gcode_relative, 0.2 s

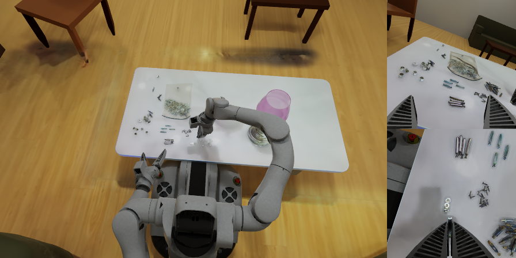R 498 5 75, -3 19 -98, 96 28 3, 5. L 350 244 133, 92 -4 -39, 10 -94 33, 119. Camera -126 8 1333, 47 3 -88, 7 -100 1

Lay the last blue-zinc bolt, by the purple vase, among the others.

T1 G91 G1 X14.1 Y49.4 Z-4.2 A-0.1 B-2.0 C-7.6 S0.0
T2 G91 G1 X0.0 Y0.0 Z0.0 A0.0 B0.0 C0.0 S118.6
